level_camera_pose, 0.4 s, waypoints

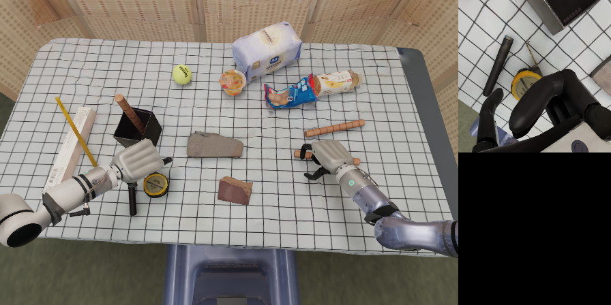R 223 691 226, -53 84 -7, -11 1 99, 44, tips -8 87 125, -20 125 145, -22 77 84, -37 81 73, -51 82 59. L -223 651 196, -3 100 -3, 77 5 63, 95, tips 0 66 143, 12 153 148, 16 79 82, 31 83 70, 47 86 60. Camera 739, -1 93 36, 100 1 0
R556673306447584493489501599044t500500500i500500500m500500500r500500500l500500500 L444663299497600497577505563095t500500500i500500500m500500500r500500500l500500500

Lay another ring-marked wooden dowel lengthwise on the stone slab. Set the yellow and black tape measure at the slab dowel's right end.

R576673316450586507514500599050t500500499i500499500 L445668294515597479582500558101
